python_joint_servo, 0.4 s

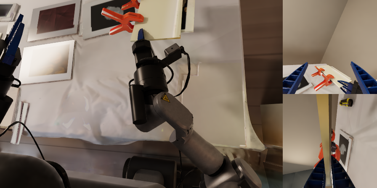R joints -17 -18 35 -123 25 51 41, 497 -32 172, 95 22 -21, -21 -5 -98, 10. L joints 5 46 23 -126 -63 -28 -61, 434 237 368, 77 -59 23, -63 -65 43, 102. Camera 158 -199 699, 24 27 -93, 6 -96 -26
right.servo_j([-0.304, -0.314, 0.607, -2.141, 0.436, 0.895, 0.708])
right.gripper.move(0.010)
left.servo_j([0.084, 0.802, 0.402, -2.199, -1.103, -0.491, -1.057])
left.gripper.move(0.102)

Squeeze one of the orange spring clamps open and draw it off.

right.gripper.move(0.000)
left.servo_j([-0.036, 0.760, 0.096, -2.235, -0.898, -0.053, -1.010])
